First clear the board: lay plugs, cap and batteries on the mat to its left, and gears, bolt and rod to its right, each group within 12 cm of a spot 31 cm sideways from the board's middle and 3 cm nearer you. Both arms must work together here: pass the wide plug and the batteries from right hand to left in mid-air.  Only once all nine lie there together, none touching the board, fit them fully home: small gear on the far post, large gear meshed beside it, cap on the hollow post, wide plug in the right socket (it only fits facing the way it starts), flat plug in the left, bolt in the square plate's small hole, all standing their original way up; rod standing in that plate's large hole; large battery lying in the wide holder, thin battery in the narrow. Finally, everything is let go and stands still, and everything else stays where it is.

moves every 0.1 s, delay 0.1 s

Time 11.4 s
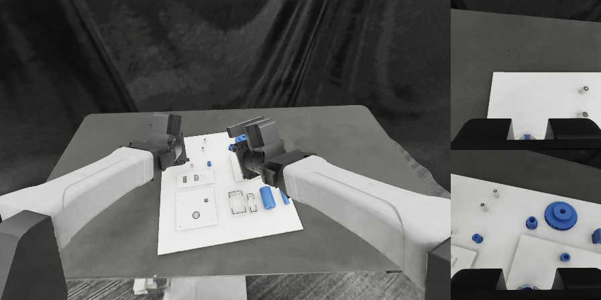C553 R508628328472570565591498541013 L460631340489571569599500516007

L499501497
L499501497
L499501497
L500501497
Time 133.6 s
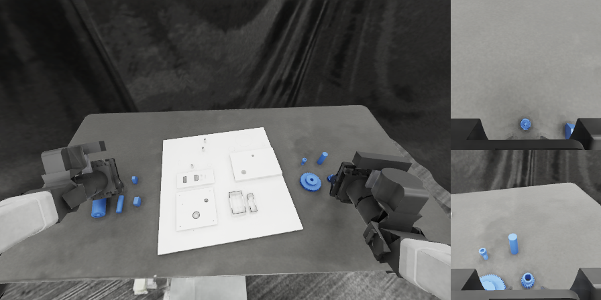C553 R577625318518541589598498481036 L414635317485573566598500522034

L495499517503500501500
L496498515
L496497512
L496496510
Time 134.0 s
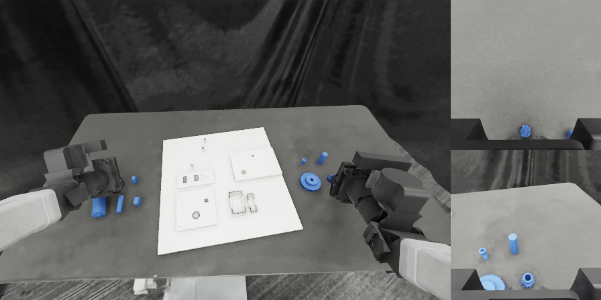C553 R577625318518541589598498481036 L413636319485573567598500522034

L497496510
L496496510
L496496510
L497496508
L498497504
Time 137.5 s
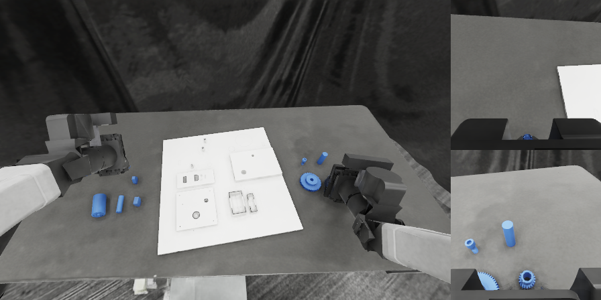C553 R578636322517547586598498481036 L430617326495571570600500507010

R503487514506500498500 L548486503501510500490
R503487514506500498500 L536491500499507500490
R503487514506500498500 L535494500499507500490
R503487513506500498500 L537497501498508500490
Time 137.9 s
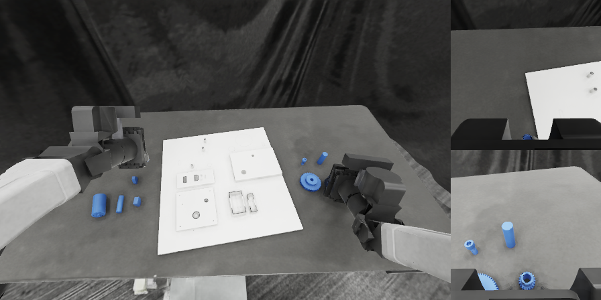C553 R578635322517547587598498481036 L442613329502569573600500497010

R502487512506499499500 L544501502497509500490
R502490508505500499500 L537504500497508500490
R501495504 L537508499496508501490
L537511499496508501490
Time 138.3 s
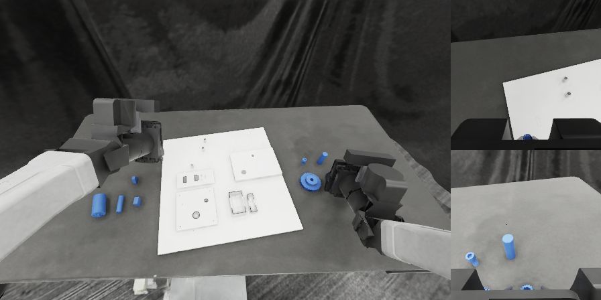C553 R578632325518542589598498481036 L454611331509568573599500488010

L539511502496508501490
R500502499 L540516501497509501490
R500502499 L534519499497508501490
R500502499 L525519499497506501490
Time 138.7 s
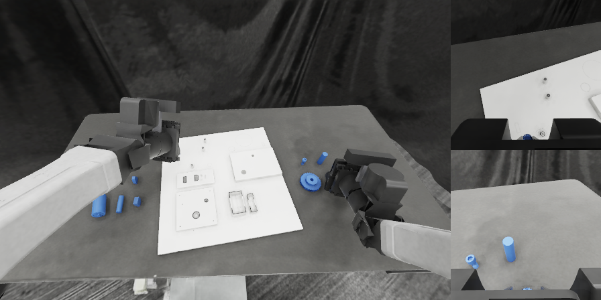C553 R578632326518541589598498481036 L465615332515569571598500479010

R500502499 L517519501498504501490
L513517502
L511514503
L511513502502503500490
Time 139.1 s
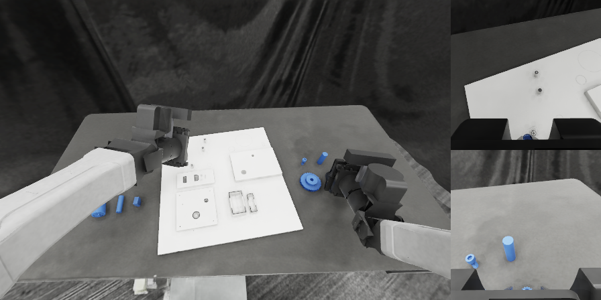C553 R578632326518541589598498481036 L468620333516570569597500477010

L509512500
L508516497
L506520494
L506525492497502501490
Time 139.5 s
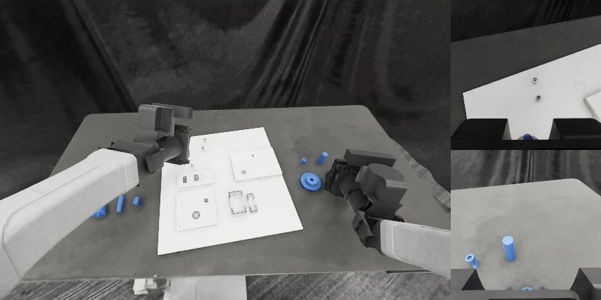C553 R578632326518541589598498481036 L469619335517567572597500477010

L506526491496502501490
L506525492496502501490
L506520492497502501490
L506516492498502501490
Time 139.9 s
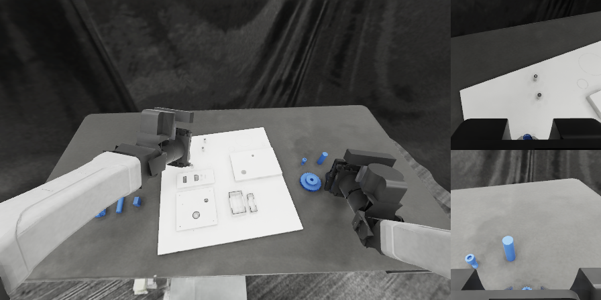C553 R578632326518541589598498481036 L469622335517568571597500477010

L506515492497502501490
L506513492497502501490
L506513492497502501490
L506513492497502501490
L505513493497502501490
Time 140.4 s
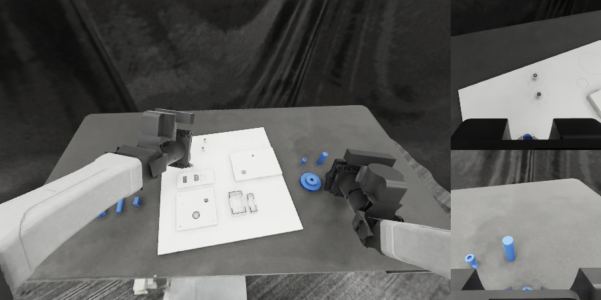C553 R578632326518541589598498481036 L470623334517568571597500476010

L502510494
L500505497
hold
hold
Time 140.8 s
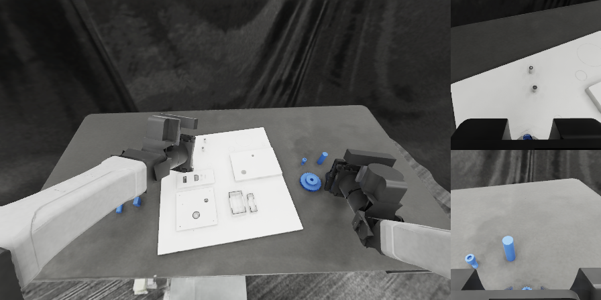C553 R578632326518541589598498481036 L470626333517570569597500475010

hold
R500499500500500500464 L500499500
R500498500500500500464 L500500500
R500498500500500500479 L500501500
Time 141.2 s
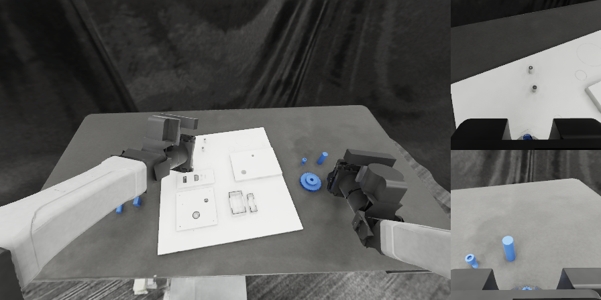C553 R578632326518541589598498481012 L471626333518570569597500475010

R500498500500500500489 L500503500
R500498500500500500489 L500505500499500500490
R500498500500500500489 L501507500
L501509500498500500490
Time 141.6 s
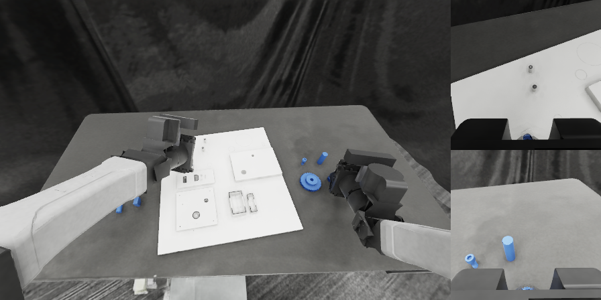C553 R578632326518541589598498481012 L471627332518571569597500475010

L501509500
L501508500
L501506500499500500490
L501506500
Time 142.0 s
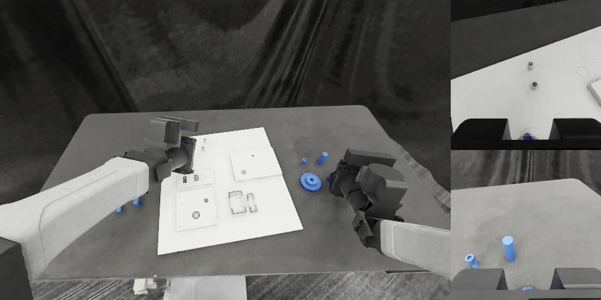C553 R578632326518541589598498481012 L471629332518571568597500475010

L500506500
L500505499
L500506499
L500506499
L500505499
L500505499
L500505498
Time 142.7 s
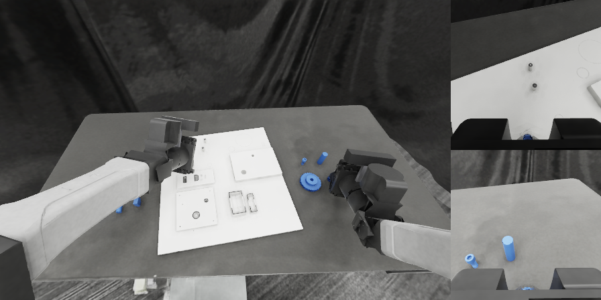C553 R578632325518541589598498481012 L471629333518571568597500475010

L500505498
L499503497
L499501497
L499501497
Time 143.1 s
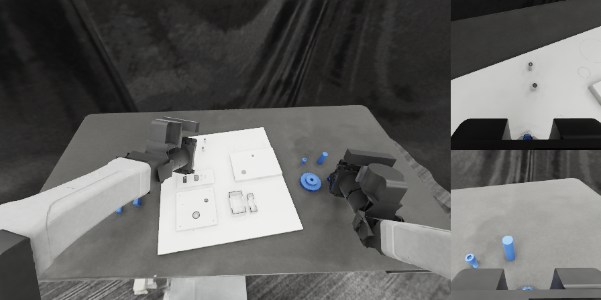C553 R578632325518542589598498481012 L471630333518571568597500475010

L499501497
L499500497
L499501497
L500500497
L499501497
L499501497
L499501497
L499501498
R500497501 L499497498498500500527
R500494501 L499494498498500500527
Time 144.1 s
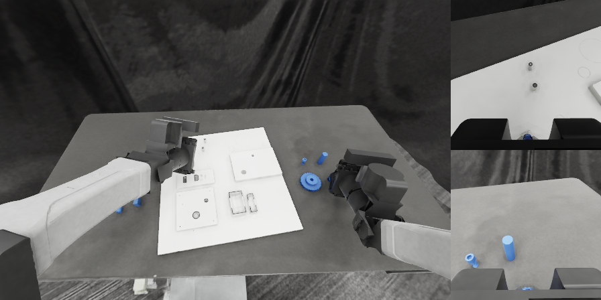C553 R578632325518542589598498481012 L471630333518571568597500475012

R500485501 L499483498499500500524
R500478500 L502466507504500499500
R494470502 L500452507506499498500
R489467503499498500490 L498439507508498498500
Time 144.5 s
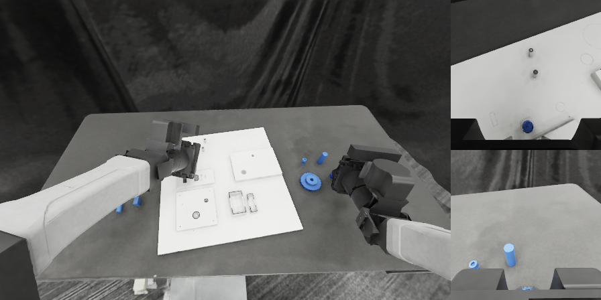C553 R579624326518539590598498481012 L469632328516578560597500475037

R477474506497496500490 L491434503510495497500
R467482507496494501490 L485432500513493497500
R467496504494494501490 L485440503514492497500
R465506503494494501490 L479457497513490498500
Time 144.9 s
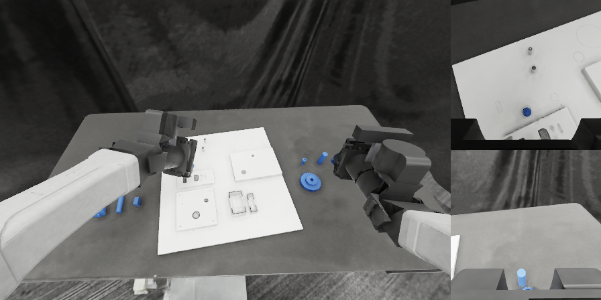C553 R571612331512537592599498488012 L468620324516578561597499476037

R464509505495495501490 L471475489510487498500
R459506510496495500490 L465484484508485499500
R455505514497494500490 L463481487511484499500
R457509516497495501490 L464476492514484499500
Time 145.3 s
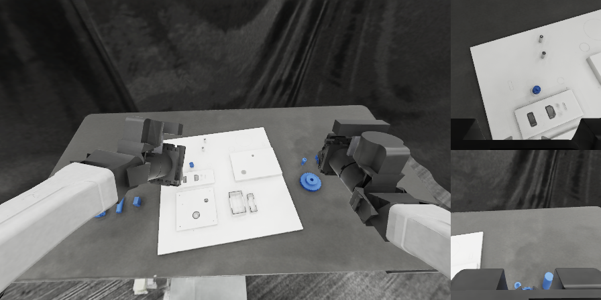C553 R559609333504537593600498497012 L460622313510581558599499484037

R458518515495495501490 L464474493516483500500
R472525508494498501490 L474472505517487499500
R471524508494498501490 L474474507518487500500
R468521510494497500490 L472478505518486500500
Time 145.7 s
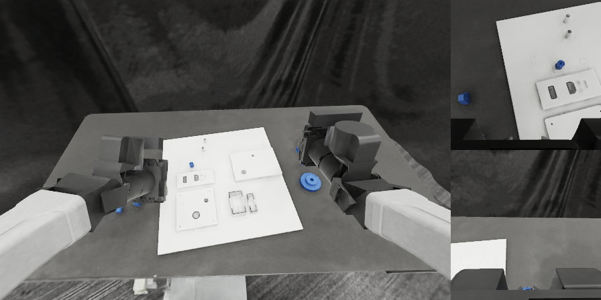C553 R548609337497537593600498504012 L453622305504581558600500494037

R459518515495496500490 L467482498517485500500
R467518511496497500490 L474479505516487500500
R467520509495497500490 L476479510517488500500
R467522510495497500490 L478481512518489500500
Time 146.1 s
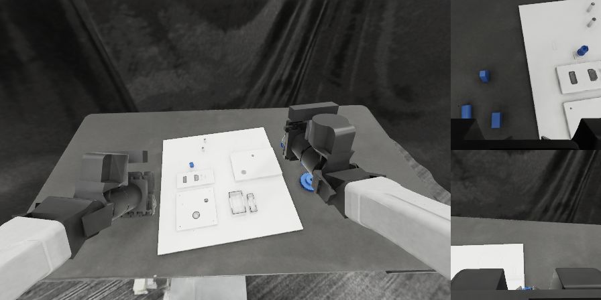C553 R537608341490536593599498512012 L445625298498581558600500504037

R461522515495496500490 L475486506517488500500
R467522509495497500490 L479483510516490501500
R467523508494496500490 L482481516517491501500
R466523509494496500490 L485481519518492501500
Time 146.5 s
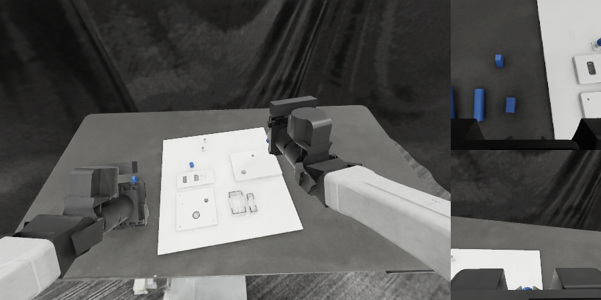C553 R527607345484536592598497518012 L441628293494582557600501509037

R458522514495495500490 L484485517518492501500
R465524508495496500490 L485483518517492501500
R464526507494496499490 L488478522517493501500
R463526508494495499490 L491473526518494501500
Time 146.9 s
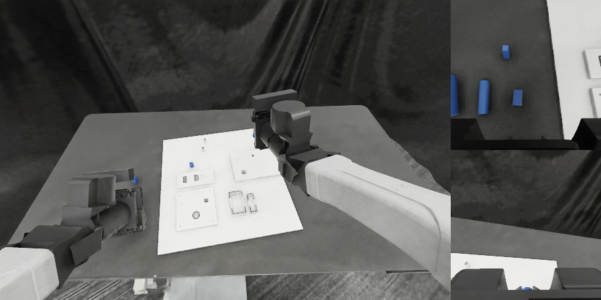C553 R516606349478535591597497524012 L439632290493582557599501512037

R457525513494494499490 L492472526517495501500
R465526507494495499490 L492473525517495501500
R464528506494494499490 L492474524516495501500
R462530507493494498490 L493476522515496501500
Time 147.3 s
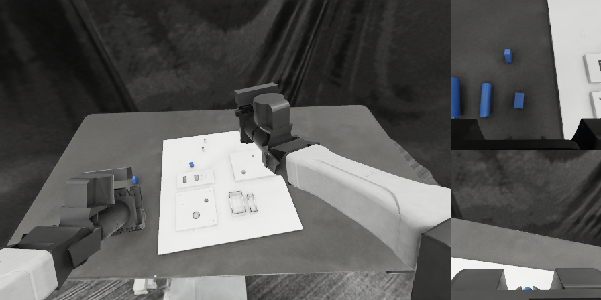C553 R506605353473535590596498529012 L438629293491578561599500514037

R455529512494492498490 L496483518512497501500
R462530505494493498490 L498490513508498501500
R460532503493492498490 L500495509505499500500
R459533505493492498490 L501498505
